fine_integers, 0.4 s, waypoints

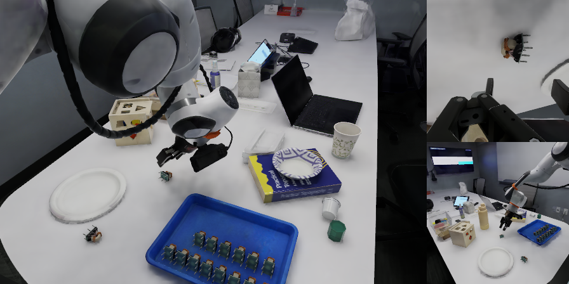R 629 48 78, 4 63 -77, -94 29 19, 69. Camera 20 -385 641, 76 34 -56, 38 -92 -4
62884,4835,7796,-14843,21588,7399,6857

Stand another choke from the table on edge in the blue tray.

63773,5134,4275,-14862,21601,7118,6772
